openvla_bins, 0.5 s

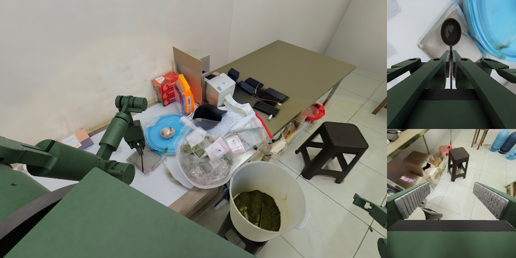R 691 285 724, 38 -2 92, 87 35 -35, 85. L -288 127 1010, 4 70 72, 97 -20 14, 4. Base. Head 26 48. Camera 888, -3 -68 -73

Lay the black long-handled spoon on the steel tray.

128 128 128 128 128 128 255 134 142 150 128 127 127 0 128 128 127 128 128
